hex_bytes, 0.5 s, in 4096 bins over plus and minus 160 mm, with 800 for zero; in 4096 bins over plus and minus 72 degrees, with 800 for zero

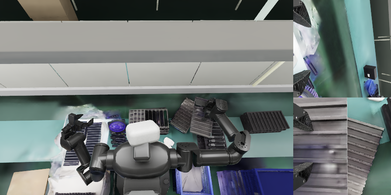R 495 1227 472, -3 100 2, 28 -1 96, 69. L -465 1195 456, 29 58 76, 94 -1 -35, 92. Camera 1440, 1 88 47, 100 -1 0

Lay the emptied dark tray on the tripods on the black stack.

2964A48B57FD7E667E5F5800800800800800800000
